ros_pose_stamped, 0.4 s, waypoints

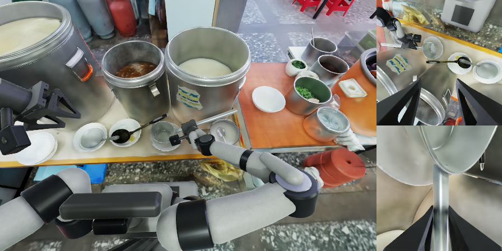R 407 -148 115, 63 28 -73, 64 35 68, 21. L 245 164 464, 12 -39 -91, -24 88 -41, 54. Base. Camera 29 -132 807, 49 -3 -87, -3 -100 2
right_pose: {position: {x: 0.4072, y: -0.1483, z: 0.1146}, orientation: {x: 0.481, y: 0.795, z: 0.302, w: 0.212}}
right_gripper: {position: 0.0208}
left_pose: {position: {x: 0.2455, y: 0.1637, z: 0.4640}, orientation: {x: -0.131, y: 0.969, z: -0.205, w: 0.033}}
left_gripper: {position: 0.0537}
base: {forward: 0.0000, left: 0.0000, turn_left: 0.000}

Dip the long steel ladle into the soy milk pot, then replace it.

right_pose: {position: {x: 0.4078, y: -0.1478, z: 0.1070}, orientation: {x: 0.482, y: 0.796, z: 0.302, w: 0.209}}
right_gripper: {position: 0.0000}
left_pose: {position: {x: 0.2456, y: 0.1638, z: 0.4639}, orientation: {x: -0.130, y: 0.969, z: -0.205, w: 0.033}}
left_gripper: {position: 0.0540}
